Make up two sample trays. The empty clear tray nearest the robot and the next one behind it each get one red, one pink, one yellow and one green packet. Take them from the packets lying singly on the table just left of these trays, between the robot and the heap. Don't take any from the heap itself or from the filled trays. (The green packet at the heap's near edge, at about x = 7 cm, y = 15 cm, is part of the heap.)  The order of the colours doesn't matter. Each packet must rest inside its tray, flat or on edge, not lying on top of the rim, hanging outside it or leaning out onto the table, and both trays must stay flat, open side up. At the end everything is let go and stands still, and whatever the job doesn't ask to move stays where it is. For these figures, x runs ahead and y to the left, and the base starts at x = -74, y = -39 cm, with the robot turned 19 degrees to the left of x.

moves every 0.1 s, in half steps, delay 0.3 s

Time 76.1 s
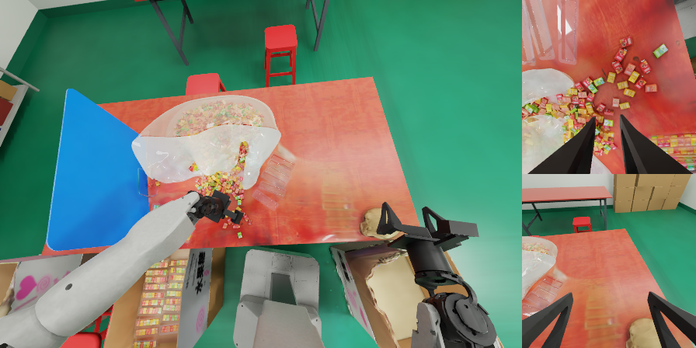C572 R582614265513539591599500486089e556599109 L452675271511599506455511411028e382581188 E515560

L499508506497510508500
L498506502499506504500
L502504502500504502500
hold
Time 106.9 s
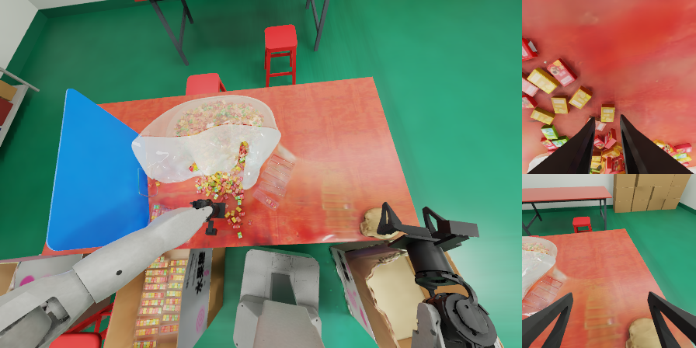C572 R583614265513539591599500486089e556599108 L435705270500600508400500504029e385580200 E515560

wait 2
L499504504500504500500
L501512510
L501516510500504500500
L505514509500504498500
L506512503500506498500
L502508500
L500502500500502500484
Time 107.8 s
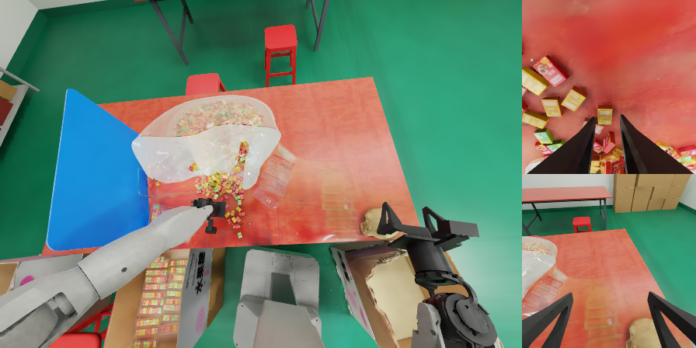C572 R583614265513539591599500486089e556599108 L434708272501600509400500507029e387580202 E515560

L502498500500500500484
L502498500500500500491
hold
hold
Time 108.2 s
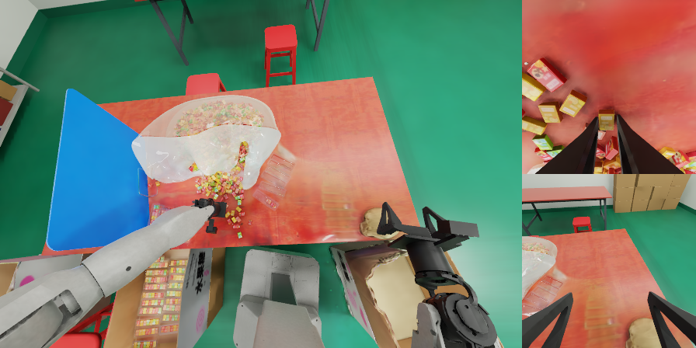C572 R583614265513539591599500486089e556599108 L434710272501600509400500509018e388581202 E515560

hold
L498484502
L495472503
L500468502500496500500
L502468500500492500500
L530472504500478500500
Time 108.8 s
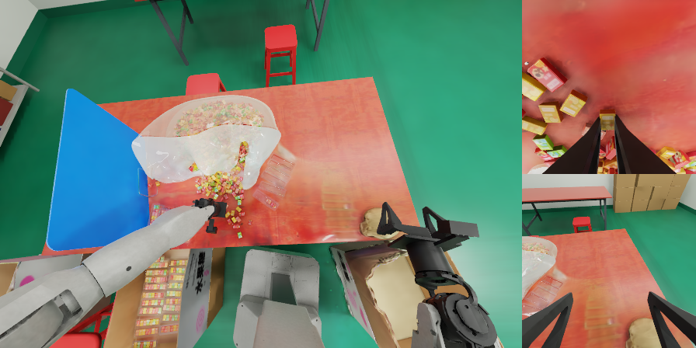C572 R583614265513539591599500486089e556599108 L435709272501600509400500509015e388581202 E515560

L560474506500466500500
L586482506500454498500
L612486505501448494500
L610492505499446494500
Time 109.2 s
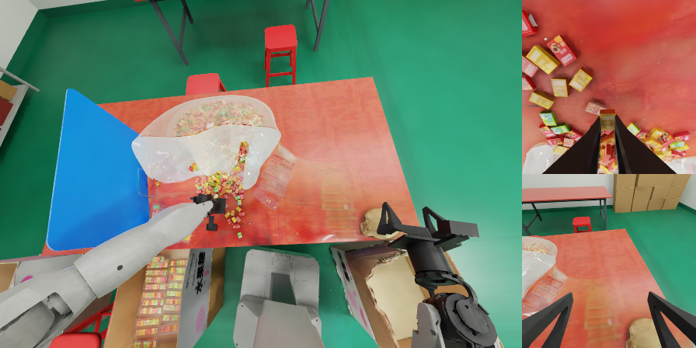C572 R583614265513539591599500486089e556599108 L435702276498600509400498498015e387581202 E515560

L602494508499446496500
L597494511500444498500
L597496513500444498500
L601496516498446498500
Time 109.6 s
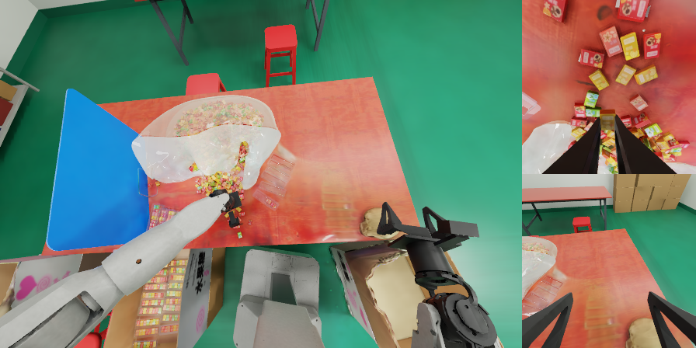C572 R583614265513539591599500486089e556599108 L453699279496600509408500462015e398589201 E515560

L602496518498446498500
L590498518500454498500
L577502511501464496500
L553504509498476498500
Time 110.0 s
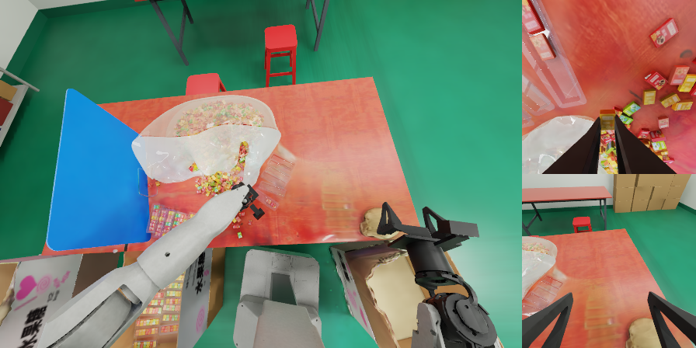C572 R583614265513539591599500486089e556599108 L470699283492599507429500429015e414597201 E515560

L531506510498482500500
L517506510500488500500
L513506508500492500500
L508508501
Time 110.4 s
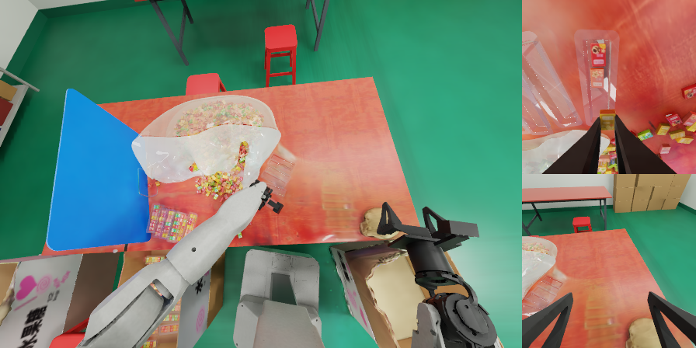C572 R583614265513539591599500486089e556599108 L484700284493600505447500415015e428601202 E515560

L506510499500500500500
L504506501
hold
hold
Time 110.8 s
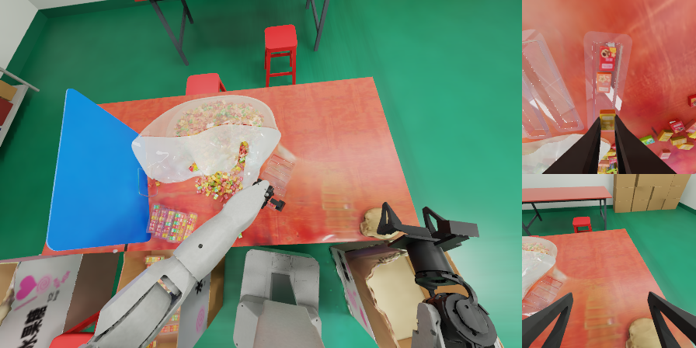C572 R583614265513539591599500486089e556599108 L486702285492600504450499413015e431602203 E515560

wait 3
L502506502500506500500
L506514503500510500500
L506516503500510500500
L506514503502510500500
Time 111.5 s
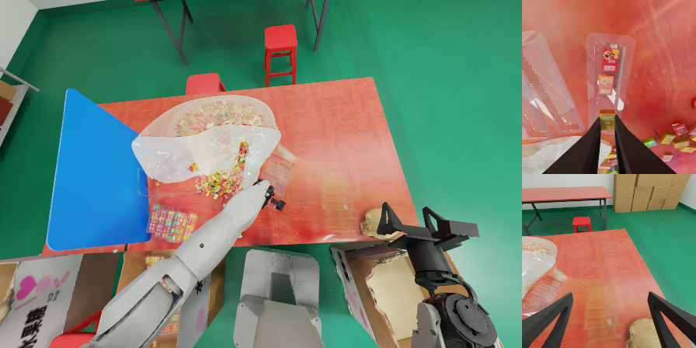C572 R583614265513539591599500486089e556599108 L486703285493600504450500414015e432602204 E515560

L504510503502506500500
L500508500500504502500
L500504500500502500506
L500500500500502500506
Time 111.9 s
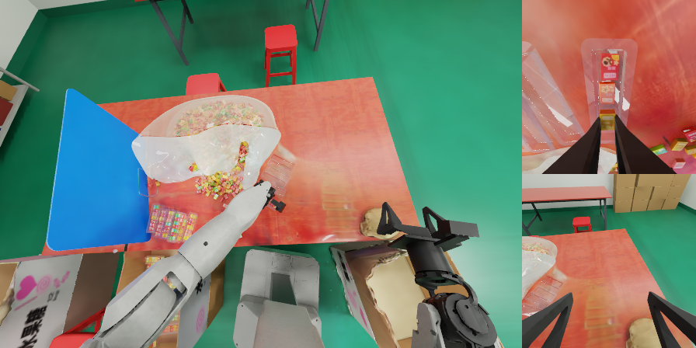C572 R583614265513539591599500486089e556599108 L487706285493600505444501417015e434602205 E515560

L500498500500500500505
hold
hold
hold
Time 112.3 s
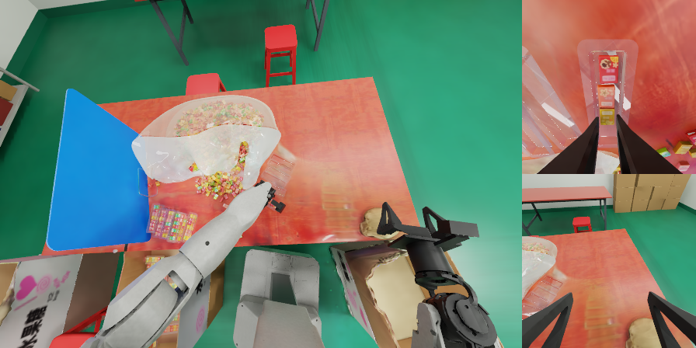C572 R583614265513539591599500486089e556599108 L487708286493600506443501418020e434602205 E515560

L494488497
L493478495
L489470488498502500508
L484468486498504498508
L467476459498512498505
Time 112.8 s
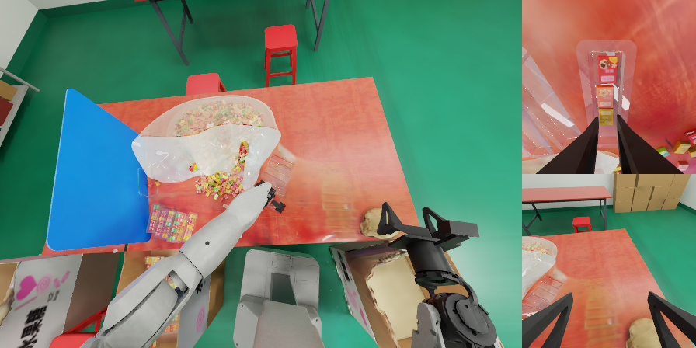C572 R583614265513539591599500486089e556599108 L487707285493600505442500418021e434602205 E515560

L455486433496518497500
L436494410496524499500
L427498397494530499500
L422502392494532501500
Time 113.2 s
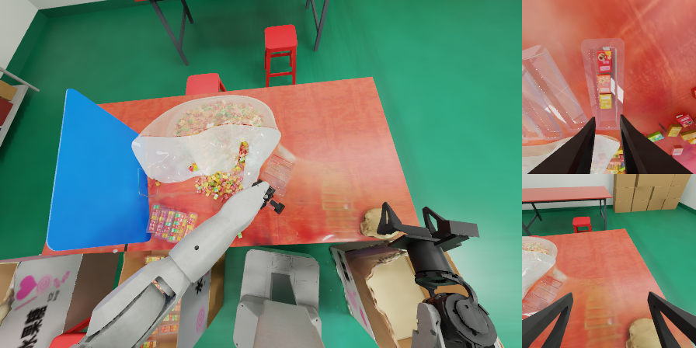C572 R583614265513539591599500486089e556599108 L486700283496600507438503422028e426601202 E515560

L425502399496532499500
L429504401498534500500
L429506399496534499500
L437508413496528501500
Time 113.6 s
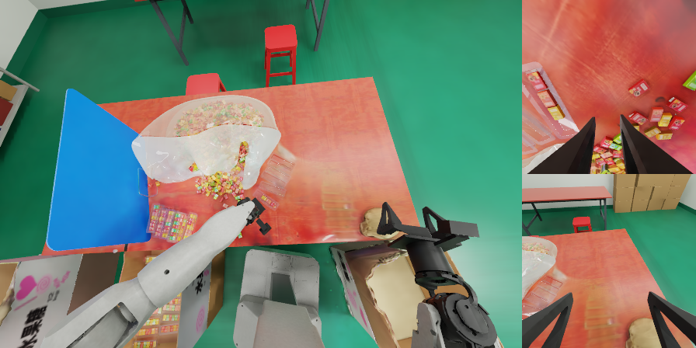C572 R583614265513539591599500486089e556599108 L474699265498600504423501436028e408597192 E515560

L447510430496524501500
L462510454496518499500
L474512466496514497500
L484508484498510500500
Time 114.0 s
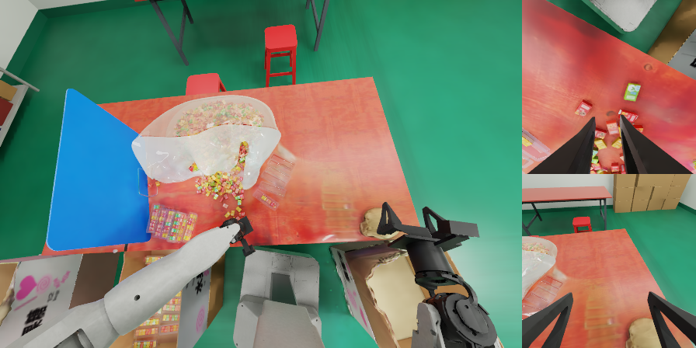C572 R583614265513539591599500486089e556599108 L462701248499600502411500454028e394591185 E515560

L489506494500508500500
L499506496
L502506498
L502504500500502502500
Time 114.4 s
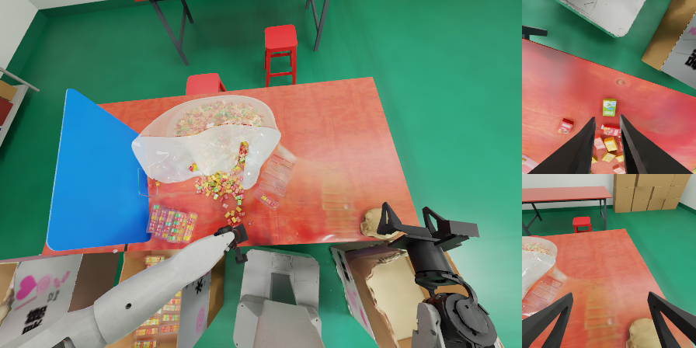C572 R583614265513539591599500486089e556599108 L459704242500600500407501462028e390589183 E515560

L502504500
L504500501
hold
hold
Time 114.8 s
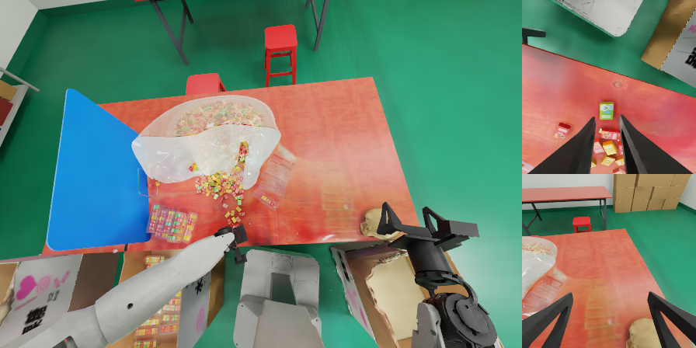C572 R583614265513539591599500486089e556599108 L459705242500600501407500464028e391589183 E515560

hold
L498506500500504500500
L496514501
L496516501500504500500
L500514502500506500500
L502510502
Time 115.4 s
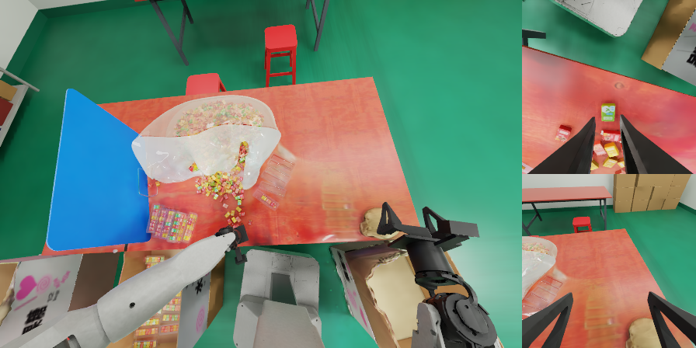C572 R583614265513539591599500486089e556599108 L459706242500600501406500466028e391589184 E515560

L502508502
L502504502500502498484
L502500500500502498484
L500498500500500500491
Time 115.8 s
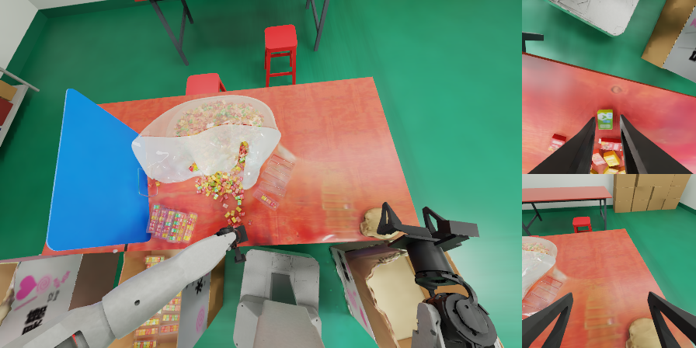C572 R583614265513539591599500486089e556599108 L458709242499600500405500468028e392590184 E515560

hold
hold
hold
hold
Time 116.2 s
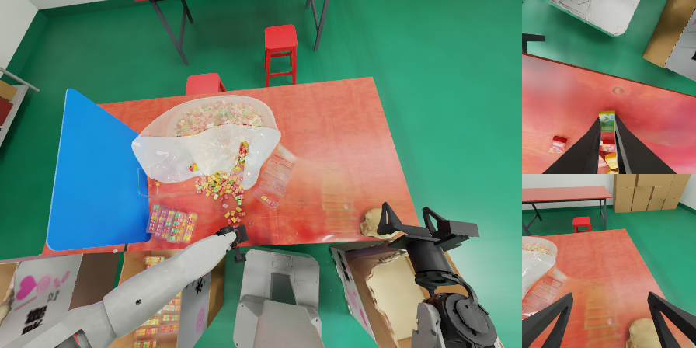C572 R583614265513539591599500486089e556599108 L458710242500600501405500469015e393590184 E515560

L498486500
L494474497
L497466508500498500500
L501462520500494500500
L514468544500482500500
L531472557500474500500
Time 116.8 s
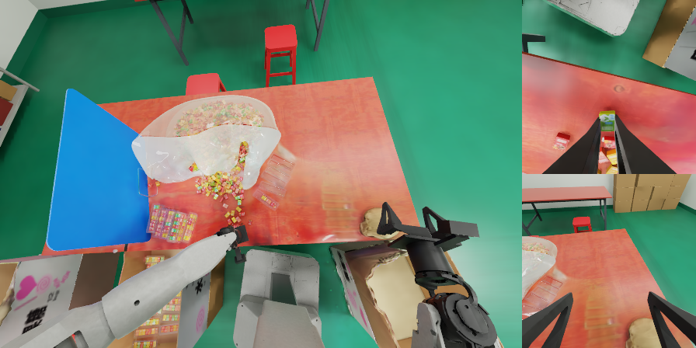C572 R583614265513539591599500486089e556599108 L459708242500600500405500469015e392590185 E515560

L549474581500466498500
L563474598503460496500
L561480601503456496500
L559484599500458498500
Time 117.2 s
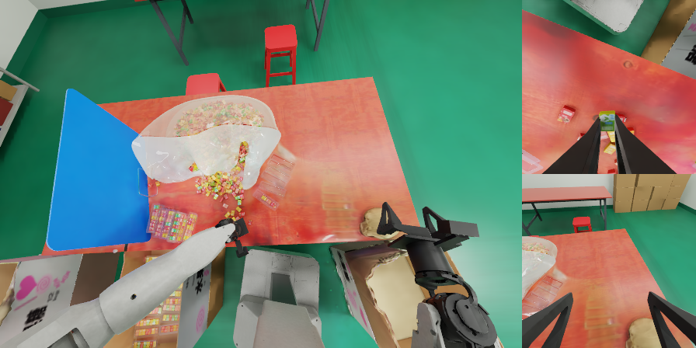C572 R583614265513539591599500486089e556599108 L460703250498600499410498457015e394591187 E515560

L557490597500460500500
L561490601500458498500
L554492588501466496500
L545496571500474498500
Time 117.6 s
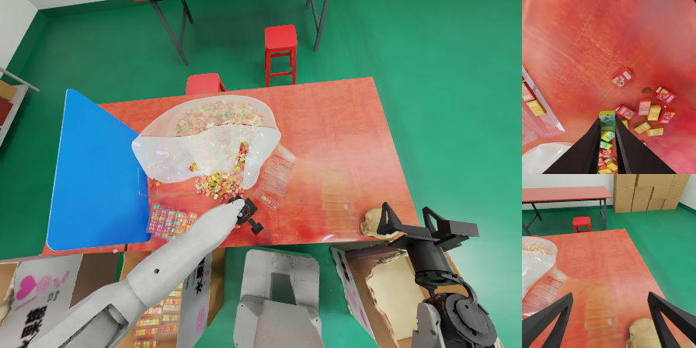C572 R583614265513539591599500486089e556599108 L470700269499600500426499433015e408597194 E515560

L534502549500482500500
L521506535500486500500
L515506524500492500500
L508508515
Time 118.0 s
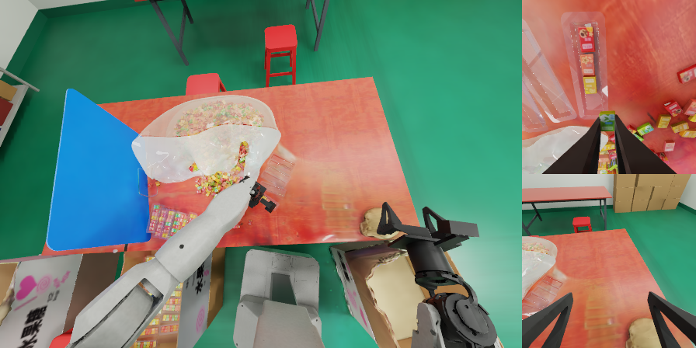C572 R583614265513539591599500486089e556599108 L479699286500600501442501419015e423600203 E515560

L505508507
L502510502
L504506503
L504502501
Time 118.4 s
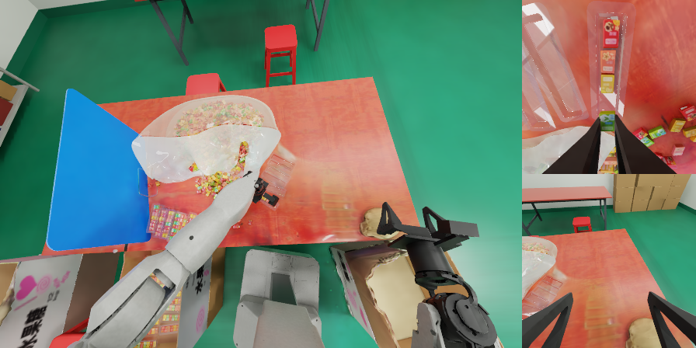C572 R583614265513539591599500486089e556599108 L481701289499600500446500416015e429600206 E515560

hold
hold
hold
hold
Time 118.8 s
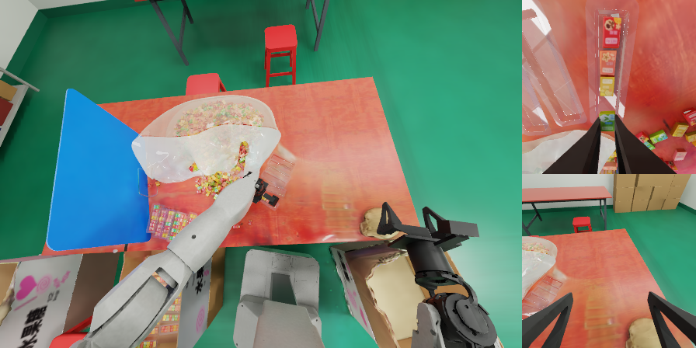C572 R583614265513539591599500486089e556599108 L481703290499600500447500415015e430600207 E515560

L502506500500504498500
L502514500500506498500
L502518500498506500500
L504514501500506500500
L505508505
L502506502500504500500
L500502502500502502506
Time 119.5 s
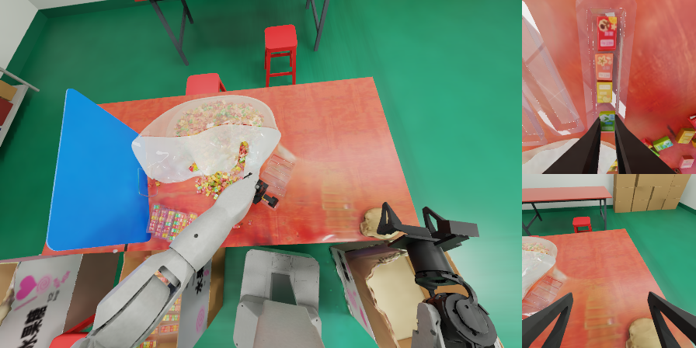C572 R583614265513539591599500486089e556599108 L481706289500600500444500417015e431600207 E515560

L498498502500500502506
L500496502500500500505
L500496502
hold
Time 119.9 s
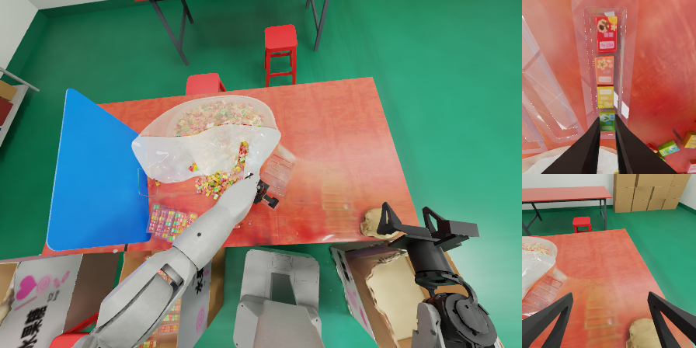C572 R583614265513539591599500486089e556599108 L482708289500600500442500419018e433600208 E515560

L498496502
L496486499
L490478497
L491470489500506500508
L486470482502510502508
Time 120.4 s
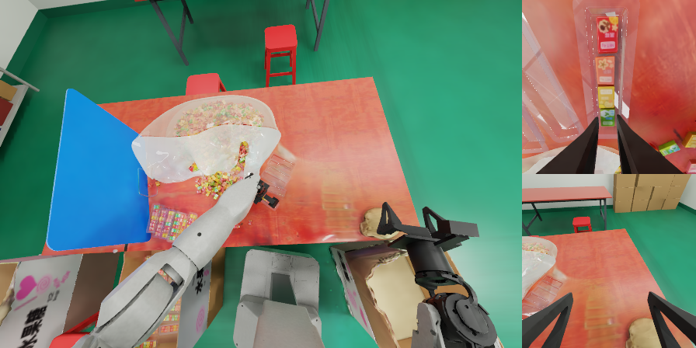C572 R583614265513539591599500486089e556599108 L482708289500600500442500419021e432600208 E515560

L479476459502528502505
L474484438500544502500
L465492416498560502500
L456496411500568502500
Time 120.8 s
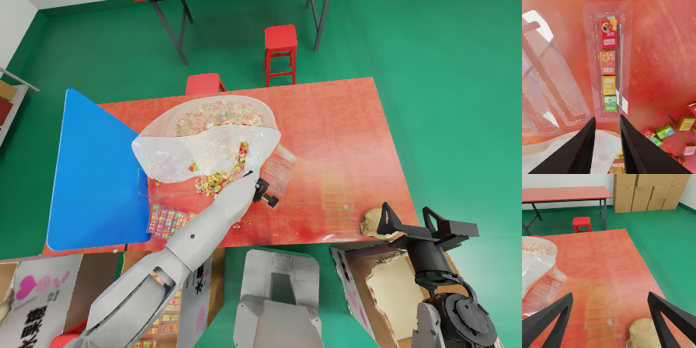C572 R583614265513539591599500486089e556599108 L482701290500600502437502422028e427599207 E515560

L452500411502574502500
L452502411502574502500
L461502430502560502500
L469502449502548502500
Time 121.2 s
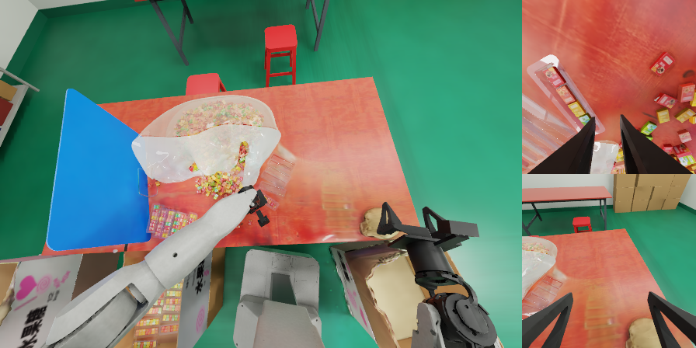C572 R583614265513539591599500486089e556599108 L478700274501600502410501457028e412596202 E515560

L478504469502534502500
L487506474500526500500
L493508481500518500500
L491508493500512500500
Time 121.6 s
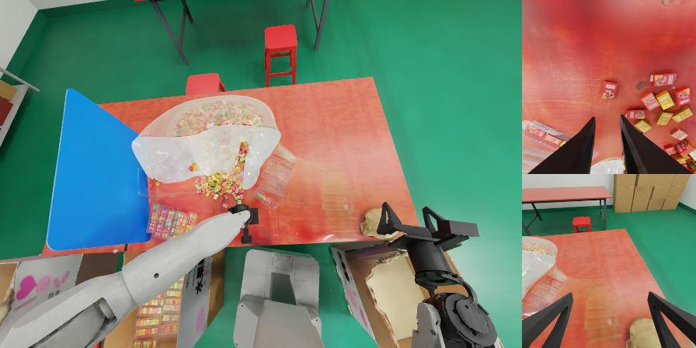C572 R583614265513539591599500486089e556599109 L470702261499600503400500496028e400591199 E515560

L496506497500508500500
L502506498
L502506498
L500506498500502500500
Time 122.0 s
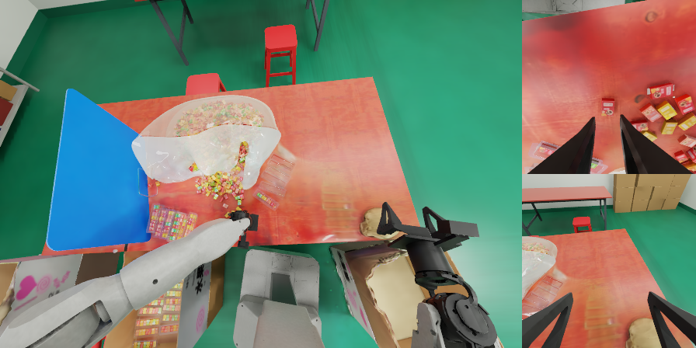C572 R583614265513539591599500486089e556599109 L471704257501600502400501508028e399590199 E515560

L504502499
hold
hold
hold
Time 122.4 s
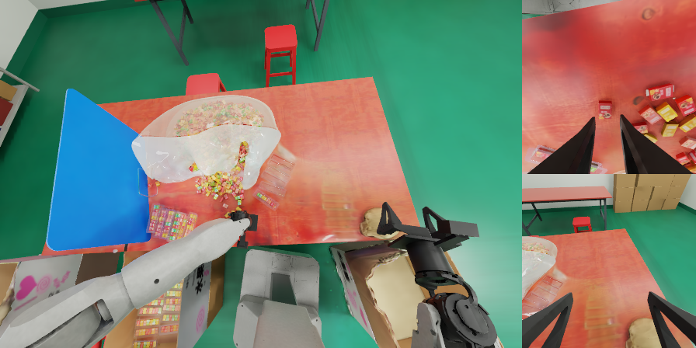C572 R583614265513539591599500486089e556599109 L470705257500600503400500509028e399590199 E515560

hold
L502504498500502500500
L502512500500504500500
L502516498
L504514499500504500500
L504510501
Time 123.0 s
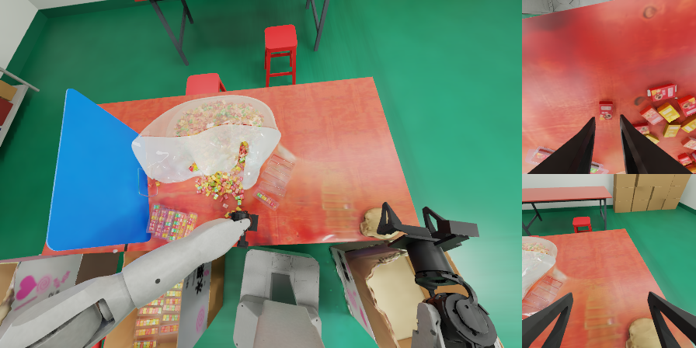C572 R583614265513539591599500486089e556599109 L470706257500600503401500510028e400591199 E515560

L502508500
L500502500500502500484
L500500500500502500484
L500498500500500500491
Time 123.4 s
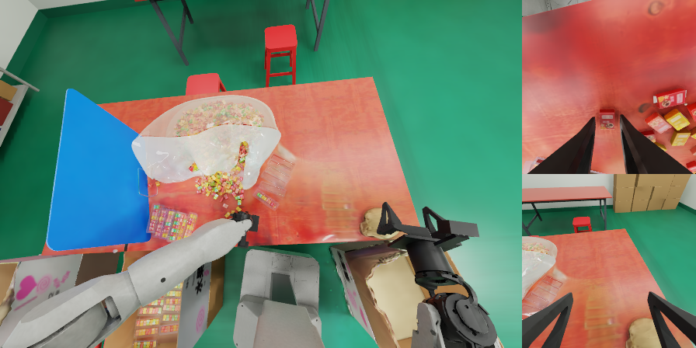C572 R583614265513539591599500486089e556599109 L471709257500600503401500512028e401591200 E515560

hold
hold
hold
L498486500
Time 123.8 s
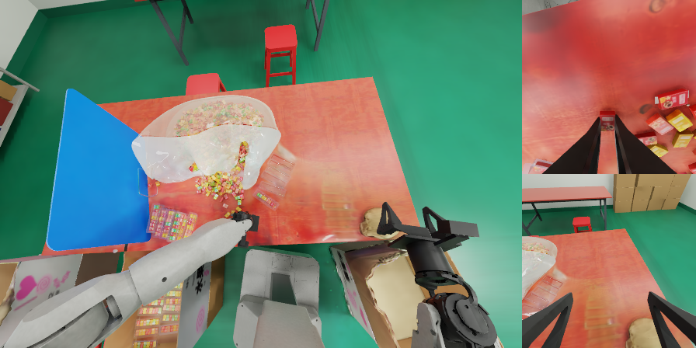C572 R583614265513539591599500486089e556599109 L471710257500600503401500513015e401591200 E515560

L494474501
L500468502500496500500
L503468506500492500500
L521472521500476500500
L542476532500464498500
L564480547500452498500
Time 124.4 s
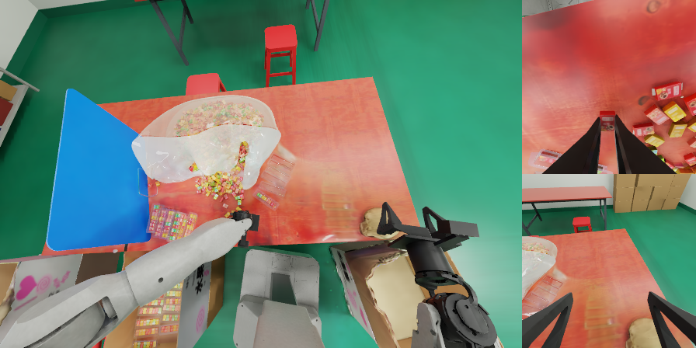C572 R583614265513539591599500486089e556599109 L471706258500600503401500512015e401591200 E515560

L582482550499446496500
L585484554499440496500
L583484560500440498500
L579488559500440498500
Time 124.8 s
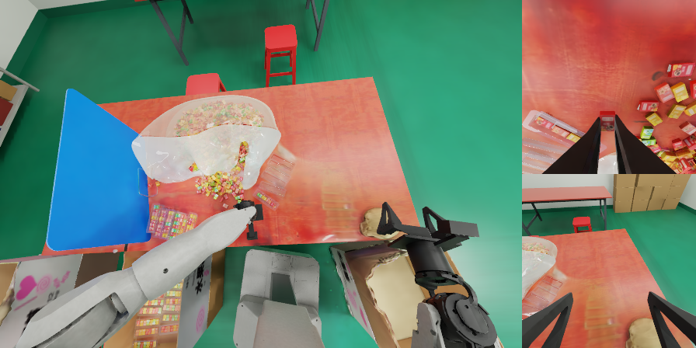C572 R583614265513539591599500486089e556599109 L477701267498600504401499484015e407594201 E515560

L579492557498440498500
L580492562498440498500
L580492565500440498500
L569494554500450498500
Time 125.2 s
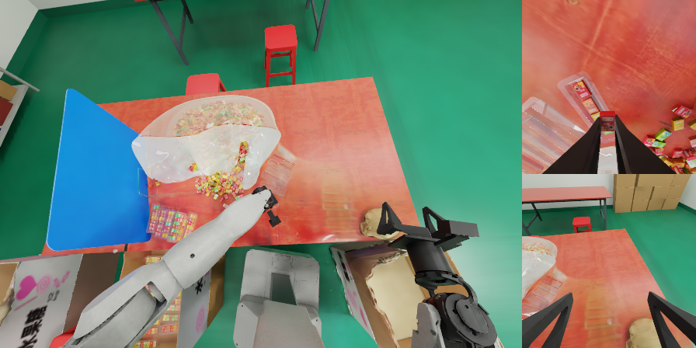C572 R583614265513539591599500486089e556599108 L490700278498600502417499444015e425600203 E515560

L559500540500460498500
L541504528500470498500
L526506520500476500500
L513506512498484500500
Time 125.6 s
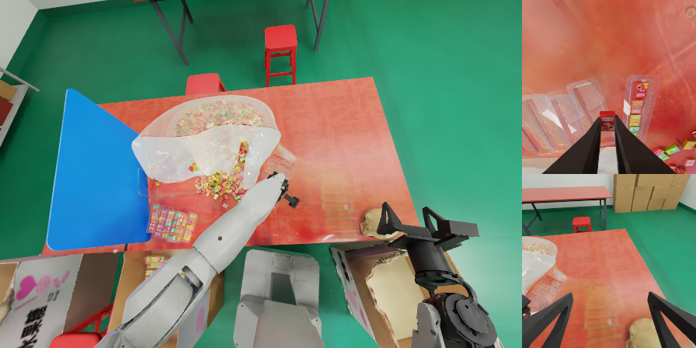C572 R583614265513539591599500486089e556599108 L503699290498600502444500417015e444602208 E515560

L509506509498488500500
L505504507500492500500
L503504505500494500500
L504504501
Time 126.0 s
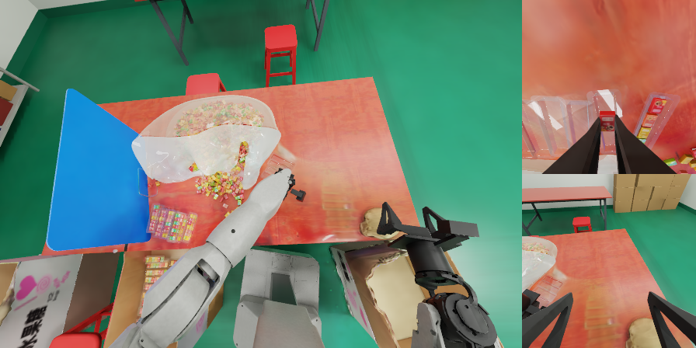C572 R583614265513539591599500486089e556599108 L508701293497600501456500410015e453601211 E515560

L500504502
hold
L500496502
L502494502
